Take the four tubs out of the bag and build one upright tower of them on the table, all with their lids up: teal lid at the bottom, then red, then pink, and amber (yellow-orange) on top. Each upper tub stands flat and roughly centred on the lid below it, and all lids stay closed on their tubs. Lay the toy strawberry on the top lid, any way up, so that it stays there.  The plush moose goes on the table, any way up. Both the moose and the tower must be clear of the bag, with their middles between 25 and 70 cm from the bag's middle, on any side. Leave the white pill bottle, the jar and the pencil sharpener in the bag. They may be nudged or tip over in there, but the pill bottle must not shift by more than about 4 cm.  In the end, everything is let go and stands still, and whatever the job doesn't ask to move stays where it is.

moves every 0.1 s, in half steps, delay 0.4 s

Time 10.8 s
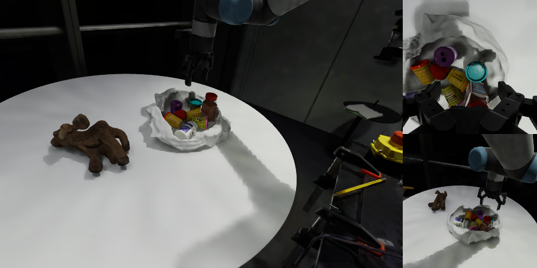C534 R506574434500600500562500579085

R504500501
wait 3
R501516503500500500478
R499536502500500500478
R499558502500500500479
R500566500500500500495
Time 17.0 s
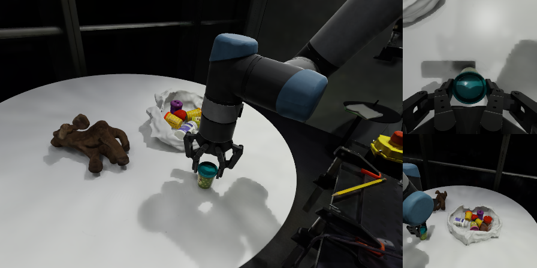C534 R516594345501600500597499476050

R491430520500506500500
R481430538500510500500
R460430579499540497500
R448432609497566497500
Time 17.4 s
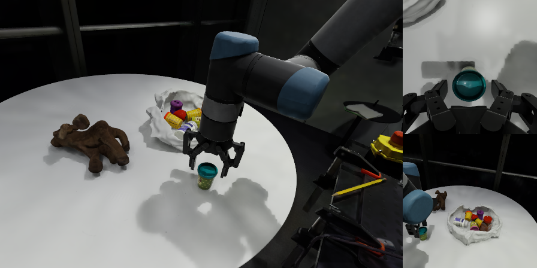C534 R516592345501600500597499476066

R438444631496600492500
R441456630495616490500
R438470631496626486500
R440476634497626484500
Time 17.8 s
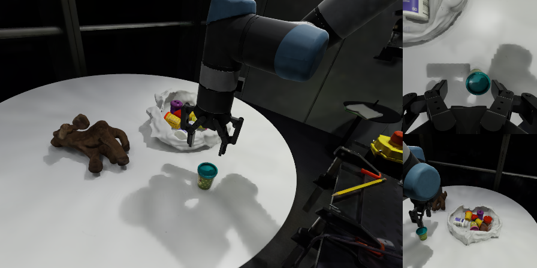C534 R512579354502600499593498462066

R439488636499622483500
R439494636502620482500
R442510628503594486500
R445522623502570488500
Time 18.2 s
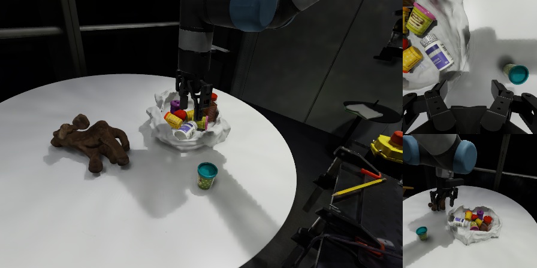C534 R500571377506600494544492410066

R467538586500534494500
R481544555499518496500
R498534518
R499516510
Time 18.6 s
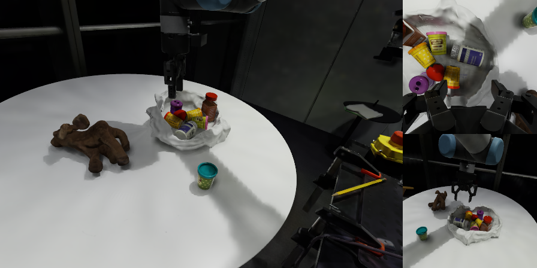C534 R489570401510599489476492403066

R501504503
R501504503
R501504503
R501504503
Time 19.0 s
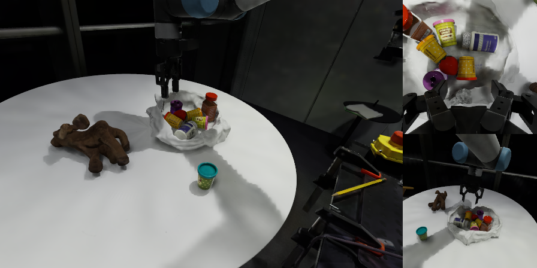C534 R485575410511599488465492407066

R501502503
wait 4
R503520499498500499476
R503538497497498497476
R506558496497498497478
R506564494499498497493
R505562491
R506554489
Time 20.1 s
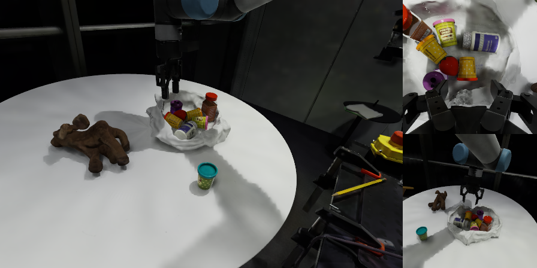C534 R485578410512599487465492407057

R505542491
R505534491
R501518490500488500500
R500510487500478500500
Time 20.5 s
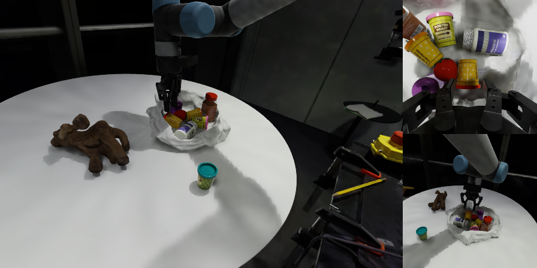C534 R486588410513598487465492407042

R499502483498456499500
R499500478498444499500
R500500475500432500500
R500498475500430500500
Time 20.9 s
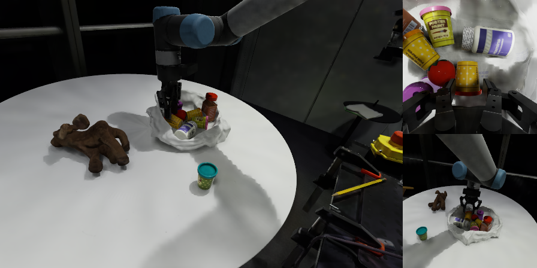C534 R487593409513598487469492405042

R501496479500442500500
R501494484500454500500
R501494490502478501500
R498492493502490501500
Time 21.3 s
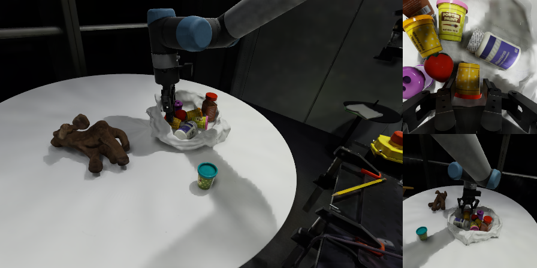C534 R487594406517598492503491400042

R498494495
R498494495
R497492497
R497492497
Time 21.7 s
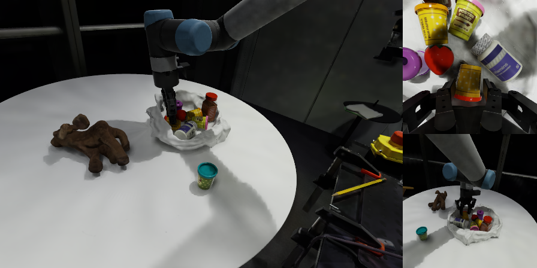C534 R488594404519598496527491404042

R499494497
hold
hold
hold
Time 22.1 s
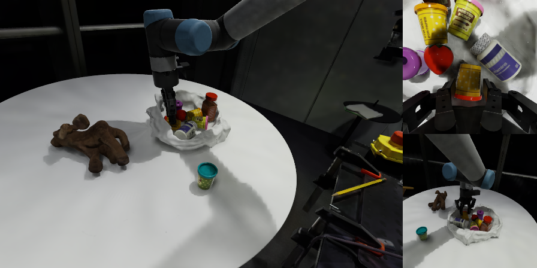C534 R488594403519598496527491404042

hold
R500500500500500500512
R500500500500500500512
R500510500491504501511
R502520501483510501500
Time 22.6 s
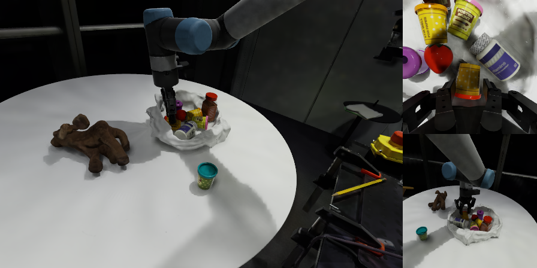C534 R487593403519598497527492404042

R501528503472516501500
R502528505470520500500
R503530503477514500500
R504530501487510500500
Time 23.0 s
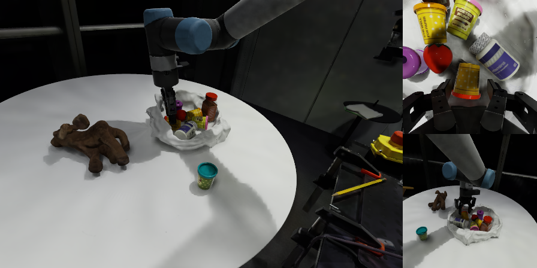C534 R487594403518598494526489404054

R504522499494504500500
R504514501
R503508503
R501508503
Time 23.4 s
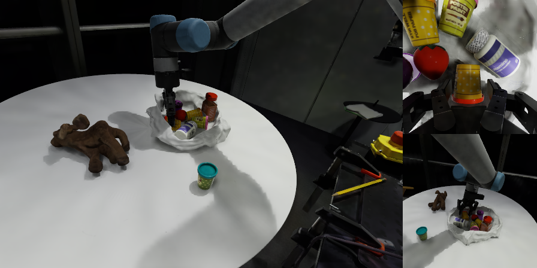C534 R487598403516596477518475405054

R501508503
R501508503
R501506503
hold
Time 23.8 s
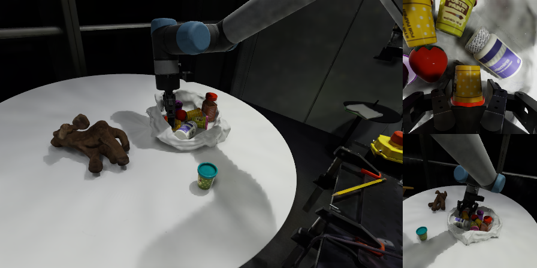C534 R488599403516596476517473405054

hold
hold
hold
R500500500500500500460
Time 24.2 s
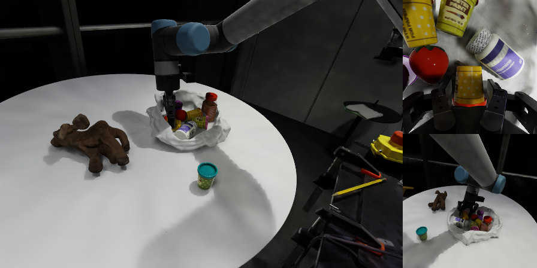C534 R488600403516596475516473405054

R500500500500500500460
R500498500500500500460
R500498500500500500460
R499482504500500500460
R495464509502500501460
